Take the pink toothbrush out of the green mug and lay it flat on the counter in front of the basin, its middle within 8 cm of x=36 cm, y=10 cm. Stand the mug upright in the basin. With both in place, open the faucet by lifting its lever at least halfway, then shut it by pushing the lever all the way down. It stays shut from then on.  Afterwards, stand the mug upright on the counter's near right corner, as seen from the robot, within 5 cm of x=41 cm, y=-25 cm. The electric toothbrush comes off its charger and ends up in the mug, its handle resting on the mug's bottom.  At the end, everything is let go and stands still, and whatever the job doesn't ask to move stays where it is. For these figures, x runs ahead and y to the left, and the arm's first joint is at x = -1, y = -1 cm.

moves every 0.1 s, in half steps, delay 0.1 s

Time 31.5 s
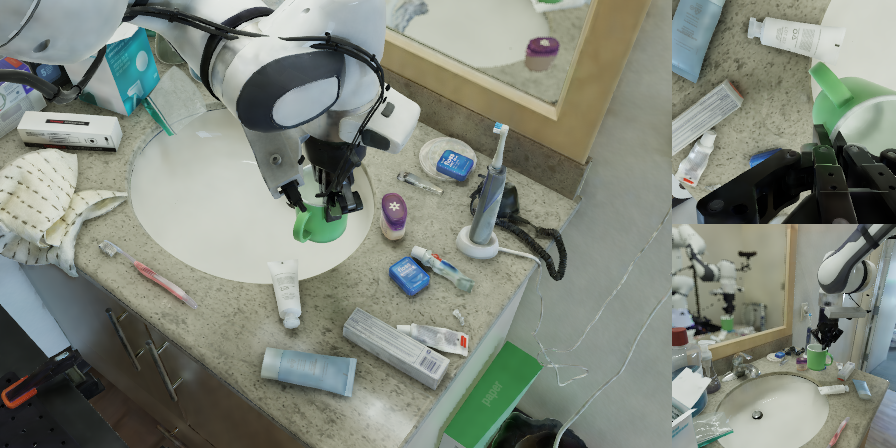C553 R495686394496600499470500595006e415562330

R434504559501538496494
R439506555501534496494
R439516555501534496494
R439524556501536498494
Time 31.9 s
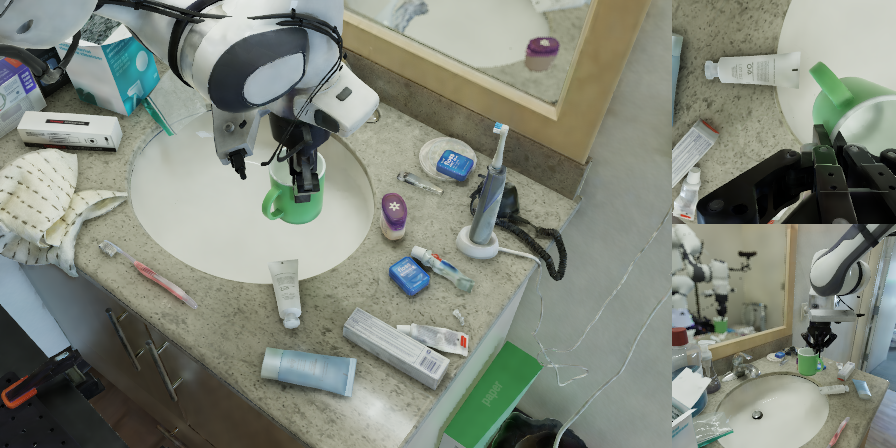C553 R485687402497600497487502599006e413561332

R449526551501534498494
R451540552501534498494
R452550554501536498494
R459552550501534498494
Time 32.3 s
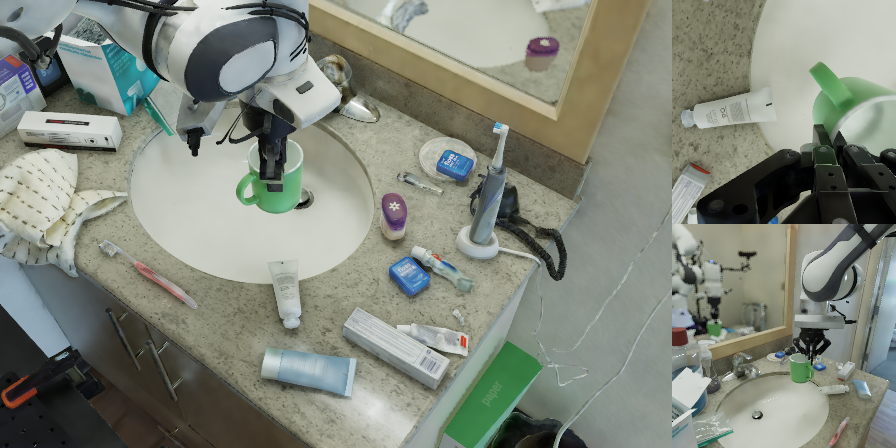C553 R476691408496600496505504600006e411562335

R457562552501534498494
R458568554501536498494
R461566551501534498494
R461574553500534500494
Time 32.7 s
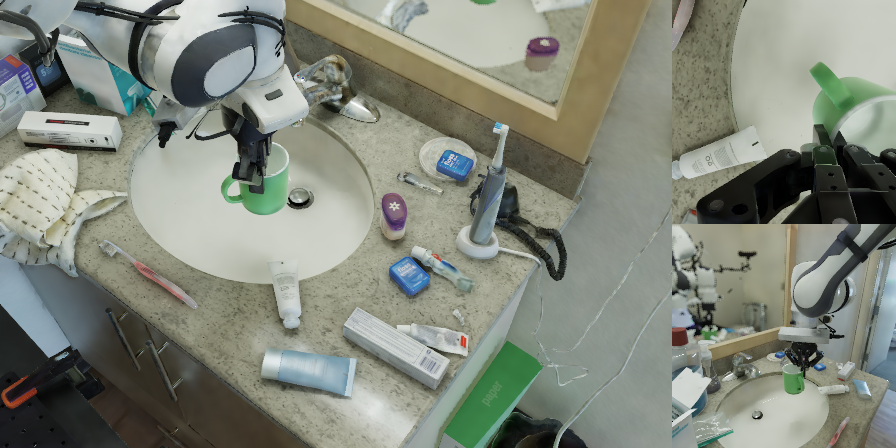C553 R469700414497600494522506597006e411565341

R463578553502536501494
R463580558502536501494
R468588555504534501494
R471594554504530501494
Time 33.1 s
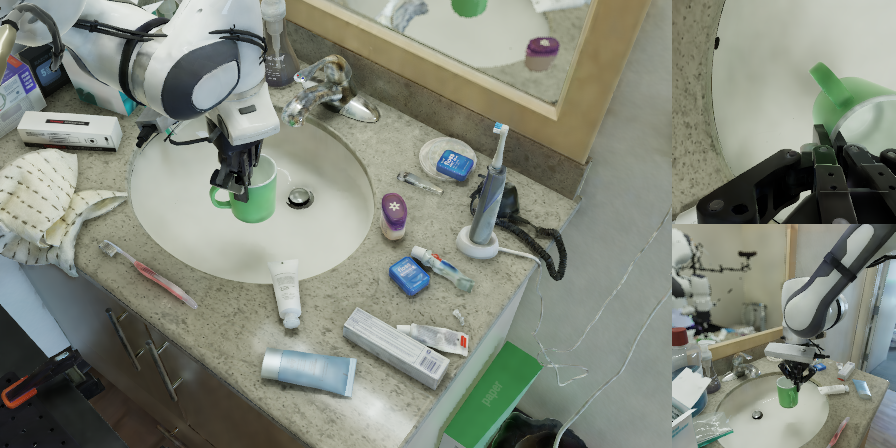C553 R463710418497600493538508592006e412570349

R479584548503524503494
R485584541503520503494
R490578539504518501494
R491572535504516501494e508550550
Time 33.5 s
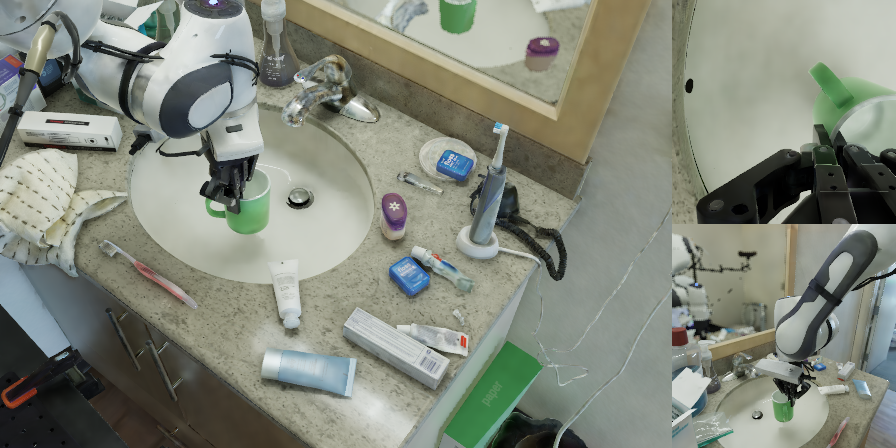C553 R460722422496600492547508588006e413576356

R493560531506512502494
R495552530506510502494
R501544523504508501494
R504538520504506501494
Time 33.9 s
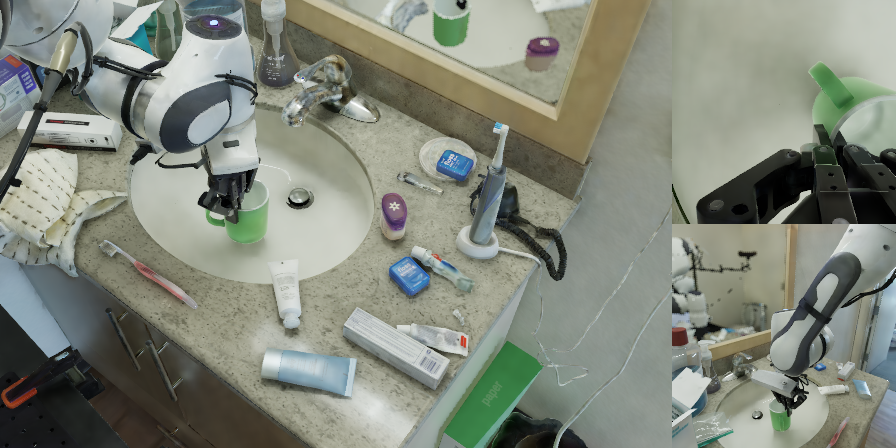C553 R458730423496600492550509586006e414580361

R504532520504506501494
R502530520506506502494
R500528519506506502494
R500528519506506502494
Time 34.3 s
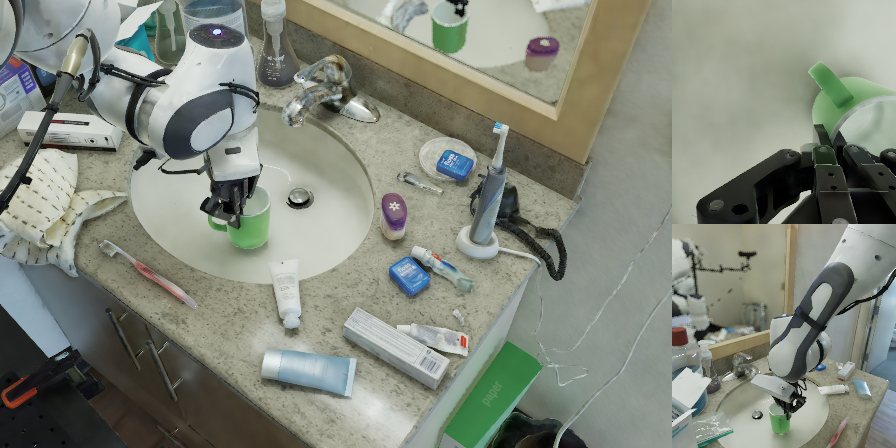C553 R458733424496600492551509585006e414583363

R499528518506506502494
R499524518506504502494
R497518518506504502494
R497514518506504502494
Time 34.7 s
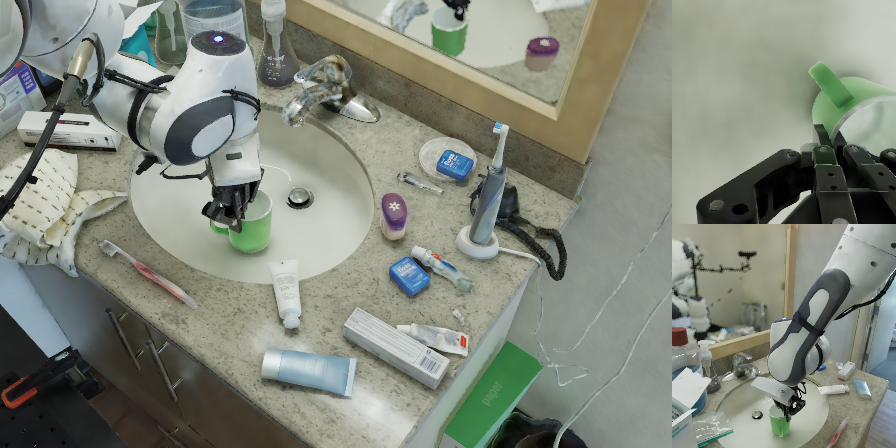C553 R459736424496600492552509585006e415584364

R496510520506504502494
R496508520506504502494
R497508518506504502494
R495508515
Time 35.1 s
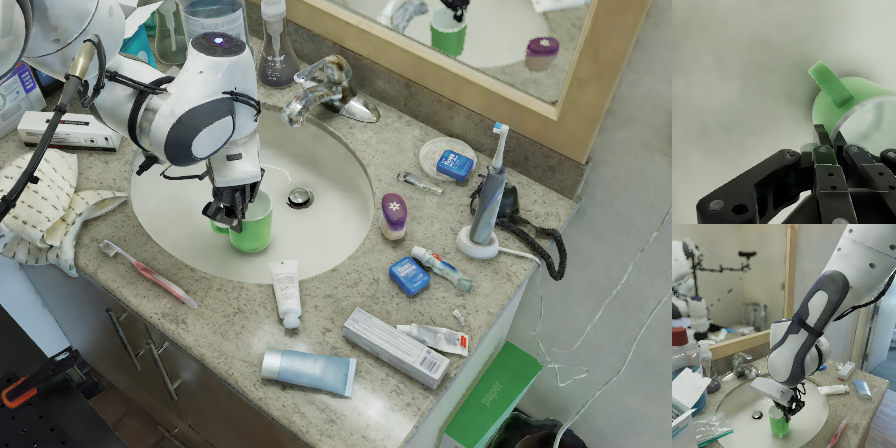C553 R459736425496600493553508585006e415585365

R497508510
R499506504
hold
hold
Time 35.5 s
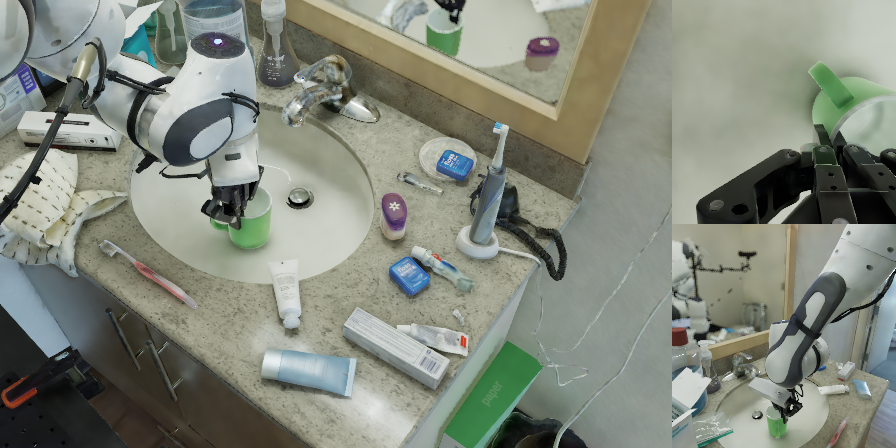C553 R458737426496600495554507584006e415586365

hold
hold
hold
hold
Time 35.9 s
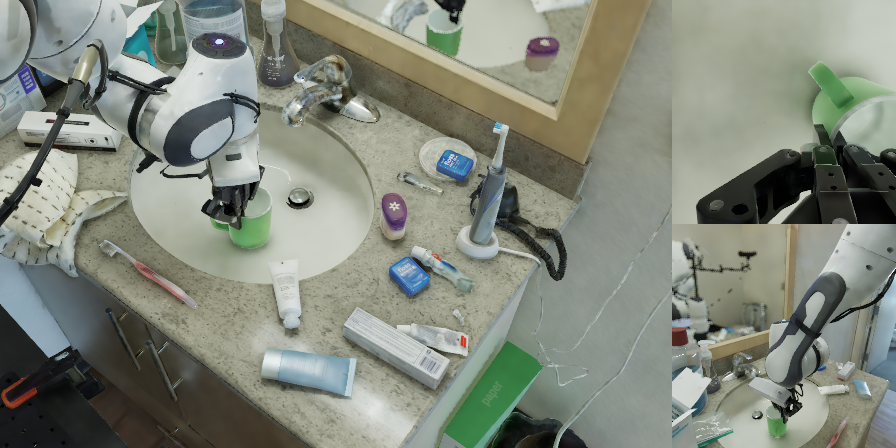C553 R458737426495600495554507584006e415586365

hold
hold
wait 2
R499502498500498500540
R499502498498498499540
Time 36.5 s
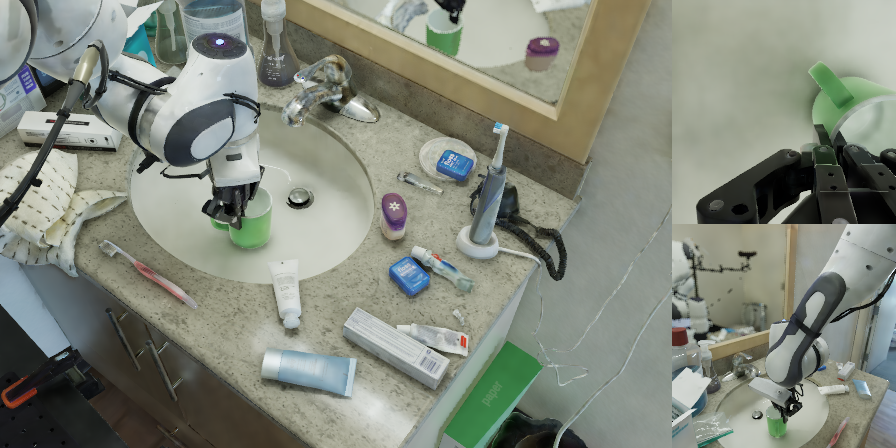C553 R458737426495600495553507584006e415586365

R499502498500500500540
R502496501500500500532
R503488505500500500523
R503486505500500500514
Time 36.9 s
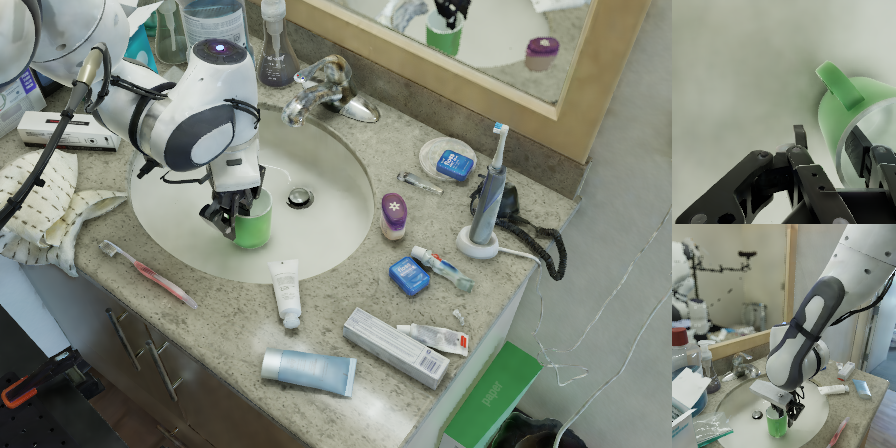C553 R458739425495600494553507584045e415587366

R501486504500500500505
R501488502
R498490499
R499492498
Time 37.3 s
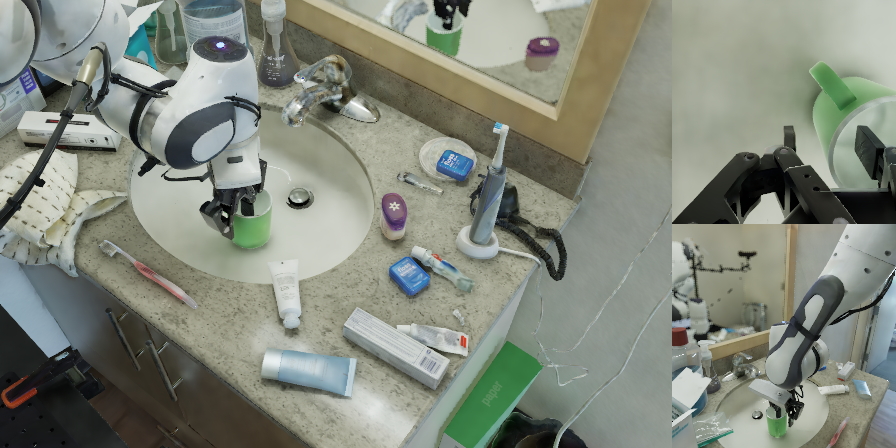C553 R459738426496600495553507584050e415586365

R497494495
R497496495
R498498493
R497500495
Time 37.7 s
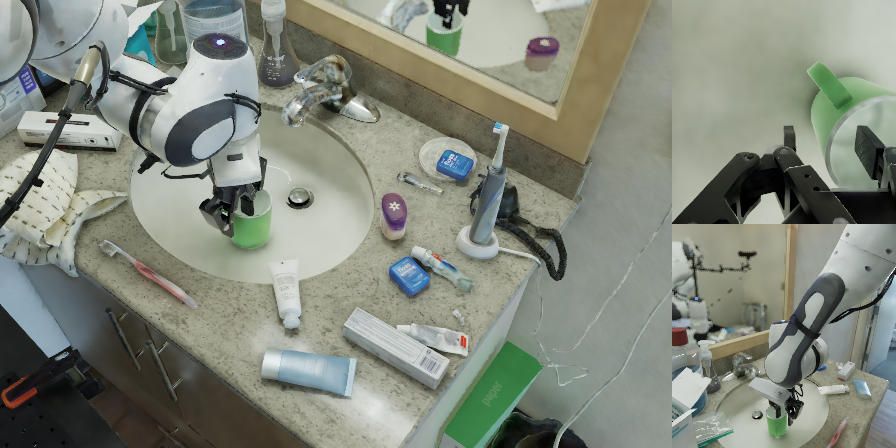C553 R458737426495600495553507584050e415586365

R501470498
R504438501
R513396512503500497500
R519364520506502494500
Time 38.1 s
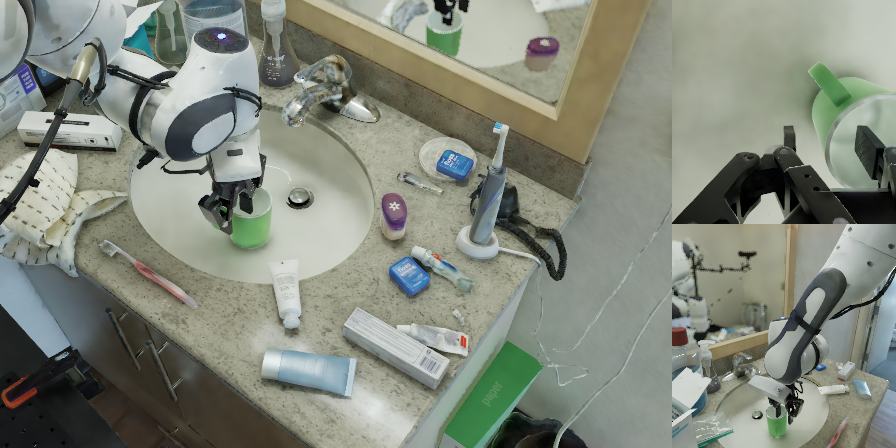C553 R459732427495600495553507585050e414583362

R529354536517504486500
R534356546525508480500
R539370556531510474500
R545380564537512469500
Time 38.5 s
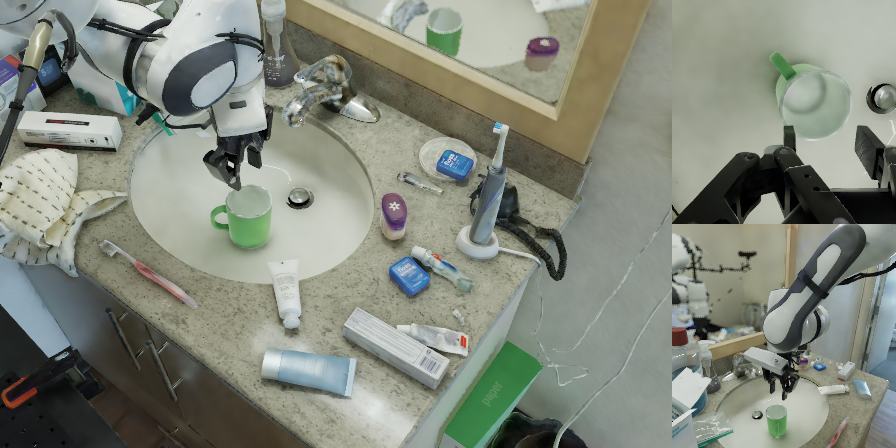C553 R465709435501600506553494584050e411574355

R552394575541512469500
R557400580542512467500
R565408589544512467500
R569412595544512467500
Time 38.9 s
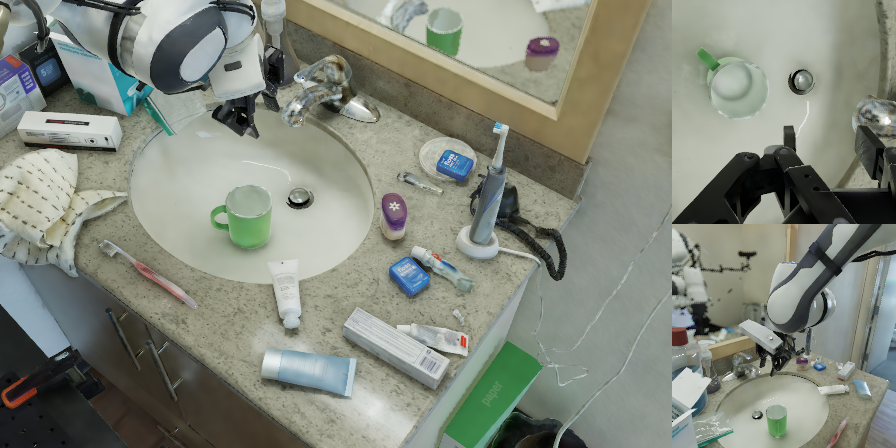C553 R474692448517595526554469578050e408569350

R564426591539512470500
R562436586535510473500
R545462566524508482500
R530486547514506488500
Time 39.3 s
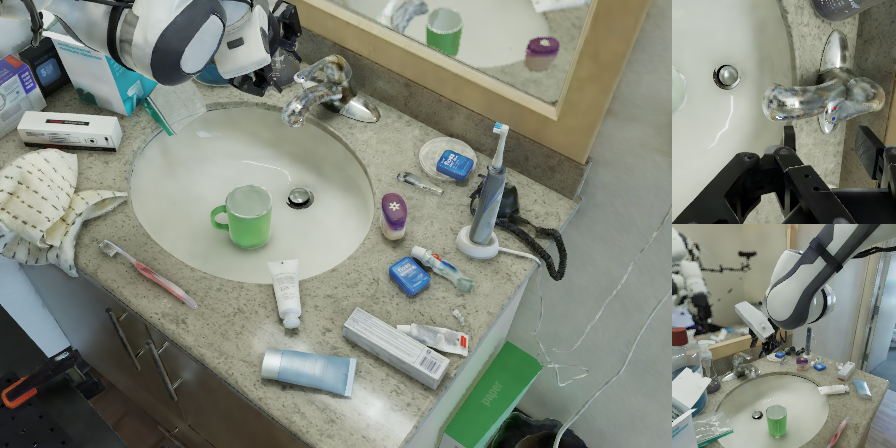C553 R482680458529586541551450569050e407569350

R520504531509506492500
R513508525506504494500
R512510522506504495500
R510508522504504495500
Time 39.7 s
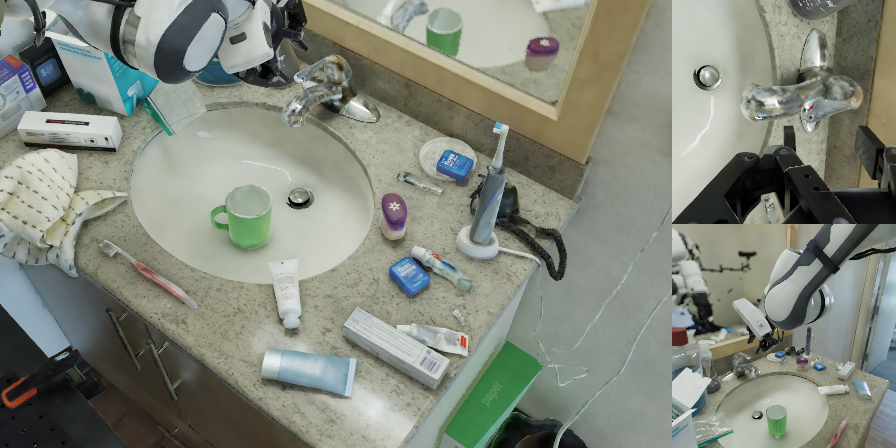C553 R483680459531585542551447568050e407570352

R509508517
R506506514
R504504507
hold
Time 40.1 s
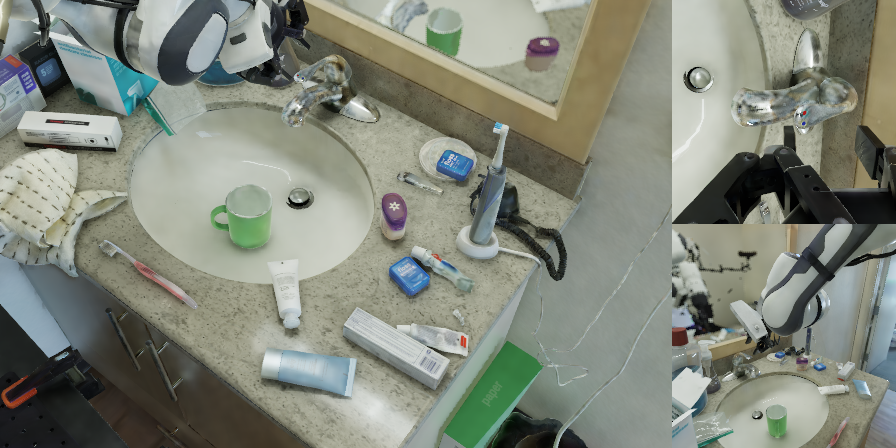C553 R484681462533584543551446567050e407572354

R501496496
R499496496
R497496495
R495498496
